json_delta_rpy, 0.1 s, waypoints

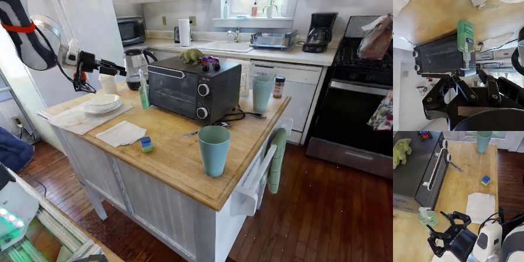R 569 171 184, 74 -55 -39, 61 80 1, 56. Camera 12 -551 413, 71 46 -54, 52 -85 -4

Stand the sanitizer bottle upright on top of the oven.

{"arm": {"position": {"x": 5.2, "y": 3.8, "z": -21.8}, "rotation": {"roll": 0.5, "pitch": 1.8, "yaw": 0.0}, "grip": 0.63}}
